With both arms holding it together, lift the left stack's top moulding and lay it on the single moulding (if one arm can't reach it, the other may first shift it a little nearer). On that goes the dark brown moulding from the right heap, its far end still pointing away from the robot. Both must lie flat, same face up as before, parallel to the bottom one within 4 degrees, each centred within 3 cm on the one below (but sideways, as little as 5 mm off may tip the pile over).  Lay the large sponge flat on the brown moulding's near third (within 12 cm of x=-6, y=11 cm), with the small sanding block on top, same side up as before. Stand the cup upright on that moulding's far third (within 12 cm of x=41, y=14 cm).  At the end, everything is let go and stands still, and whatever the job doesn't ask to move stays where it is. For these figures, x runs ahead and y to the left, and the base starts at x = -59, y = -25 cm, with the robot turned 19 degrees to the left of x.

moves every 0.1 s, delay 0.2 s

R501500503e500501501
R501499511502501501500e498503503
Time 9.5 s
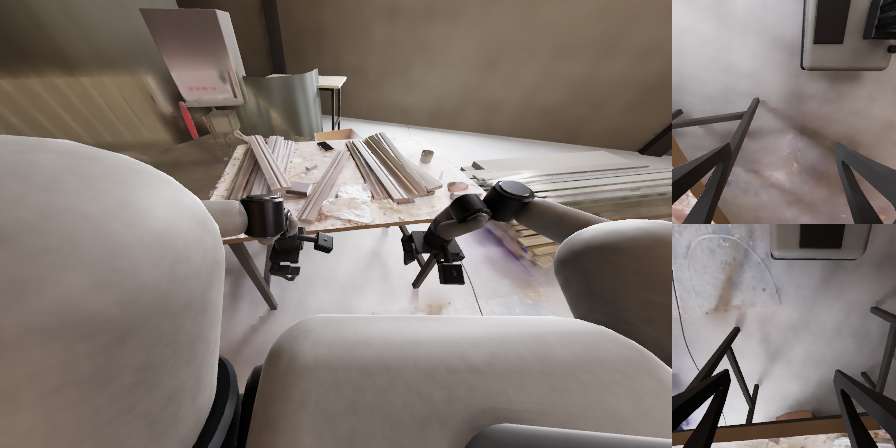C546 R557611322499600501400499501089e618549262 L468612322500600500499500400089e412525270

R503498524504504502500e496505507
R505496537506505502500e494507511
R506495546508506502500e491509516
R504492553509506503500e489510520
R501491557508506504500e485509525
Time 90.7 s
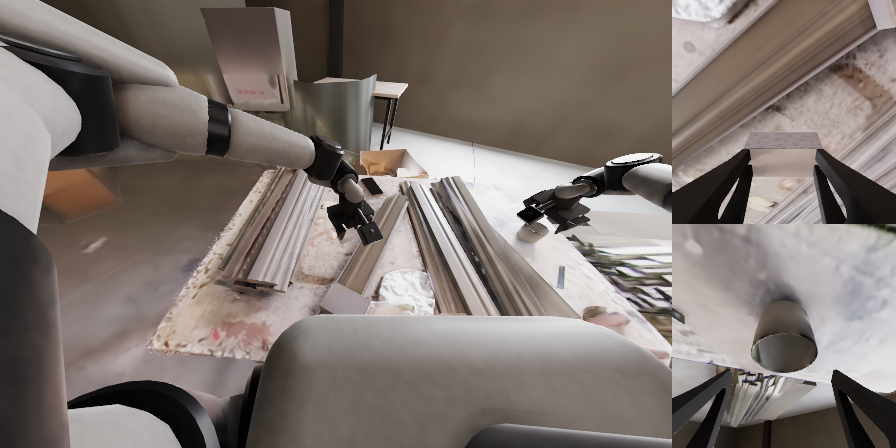C546 R669609359532594510473499596085e611533284 L509601335500600499409499458048e444507290

L497499467501504499490
L496499467501504500490
L496500467501504500490
L497499468501504499490
L498499467501504499490
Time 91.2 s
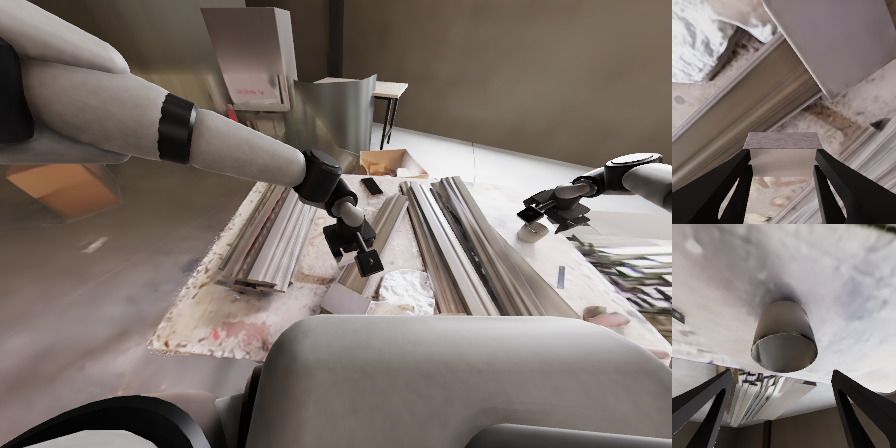C546 R669609359532594510473499596085e611533284 L507601317499600498407499464048e440502282

L498499468502504500490
L498501467501504500490
L498501467501504499490
L498501478501503499490
L500508491
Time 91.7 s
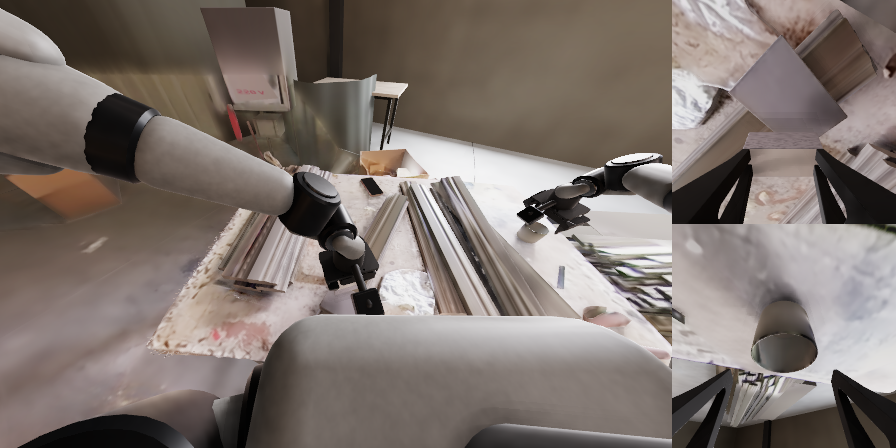C546 R669609359532594510473499596085e611533284 L505601297499600499404499471048e437498275

L500517500
L500518499e510501513
L501514499e510500510
L501507501
L500503502
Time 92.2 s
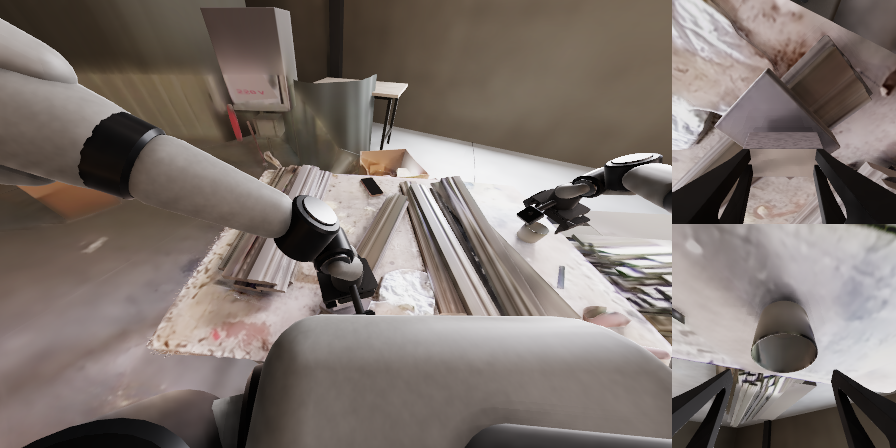C546 R669609359532594510473499596085e611533284 L505606293500600499404499472048e438498275

L499502502500500500535
L499502502500500500535
L499502502500500499524
L500502501500501499505
hold
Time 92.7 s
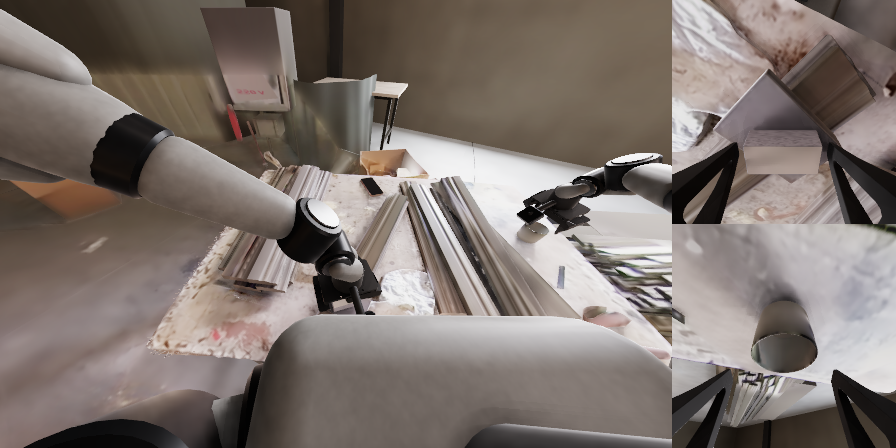C546 R669609359532594510473499596085e611533284 L505606294500600500404499472079e439498277

hold
hold
hold
hold
L500489500
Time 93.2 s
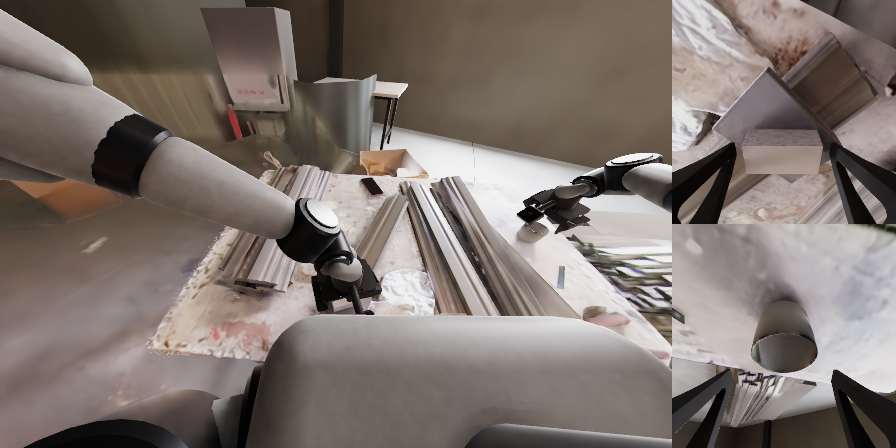C546 R669609359532594510473499596085e611533284 L505607294500600500404500472081e439497276

L500478500
L495463505
L491456504
L482455510e490484451
L476458513e491488452
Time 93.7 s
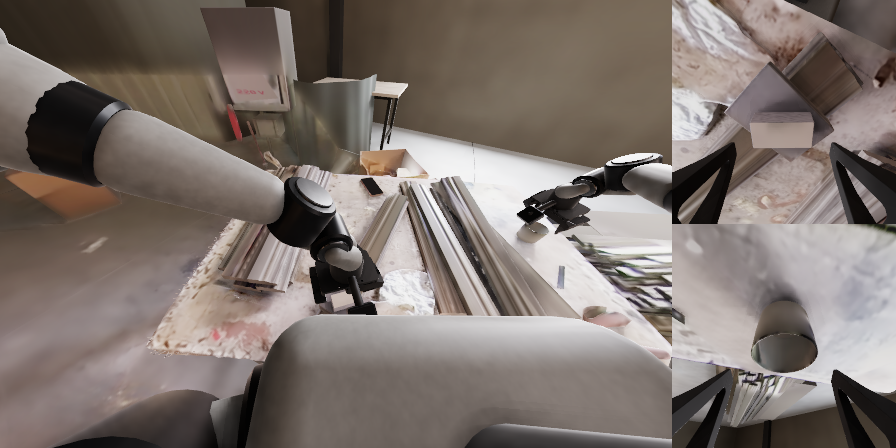C546 R669609359532594510473499596085e611533284 L504595295501600499404500474081e436494267

L477468515502498501500
L484476512502497501500
L494487503
L498494502
L499498500
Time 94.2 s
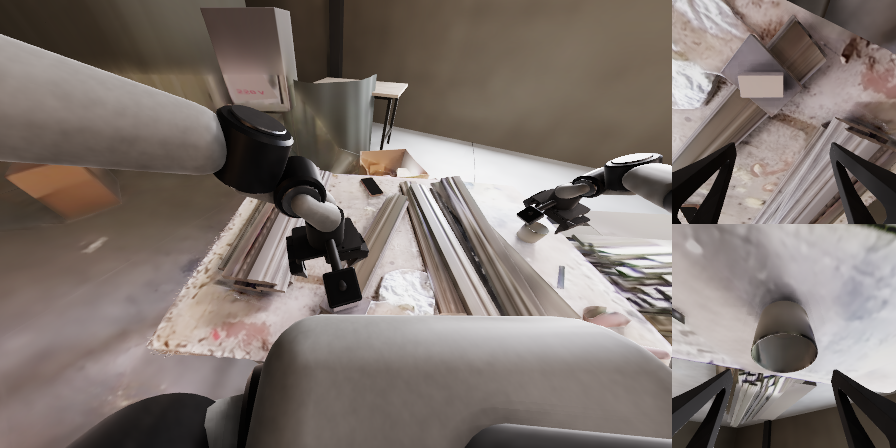C546 R669609359532594510473499596085e611533284 L496582299500600500404500473081e433490251

L499498500
L499498500
L499498500
hold
hold
hold
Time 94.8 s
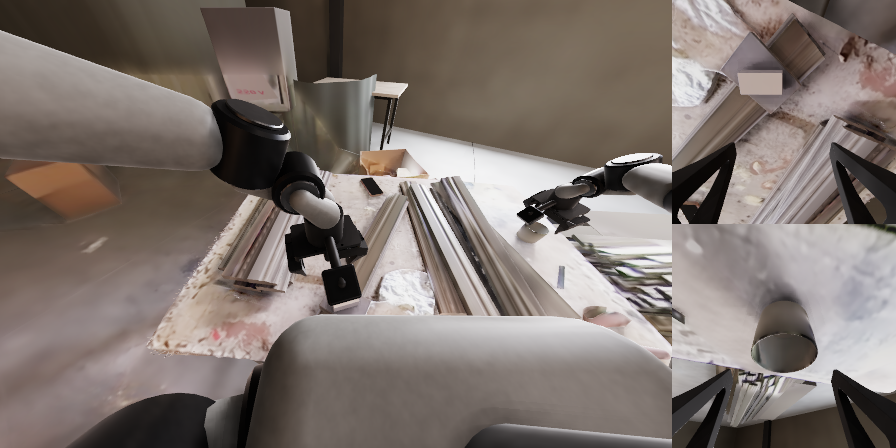C546 R669609359532594510473499596085e610533284 L496581299500600500404500472081e433490251

hold
R502506501500499500505
R504512502499499500505
R502514501
R498518498
R498518498
R501516497
